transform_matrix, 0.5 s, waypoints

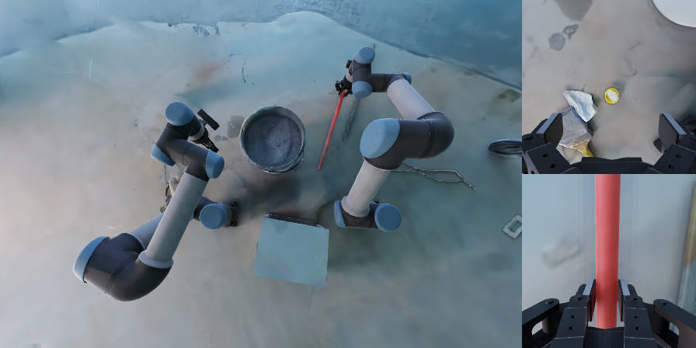R 676 -295 56, -1 0 -100, -32 -95 1, 20. L 326 391 300, -5 4 -100, -68 -73 0, 85. Camera 73 77 1118, 14 9 -99, 0 -100 -9
right matrix: 0.947 -0.321 -0.014 0.676 -0.321 -0.947 -0.002 -0.295 -0.013 0.006 -1.000 0.056; gripper: 0.020
left matrix: 0.733 -0.679 -0.046 0.326 -0.678 -0.734 0.040 0.391 -0.061 0.002 -0.998 0.300; gripper: 0.085

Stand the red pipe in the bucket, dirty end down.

right matrix: 0.950 -0.314 -0.002 0.674 -0.314 -0.949 -0.007 -0.267 0.000 0.007 -1.000 0.228; gripper: 0.000
left matrix: 0.733 -0.679 -0.046 0.326 -0.678 -0.734 0.039 0.391 -0.061 0.002 -0.998 0.300
